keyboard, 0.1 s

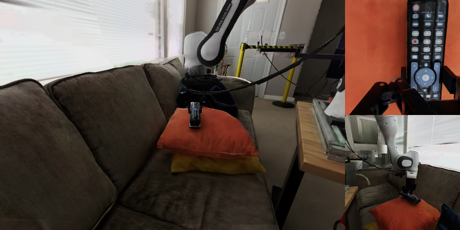R 115 301 762, 9 100 -4, -99 9 12, 49. Camera 537, 1 39 92, 100 -1 0

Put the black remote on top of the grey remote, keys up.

> f2 x40
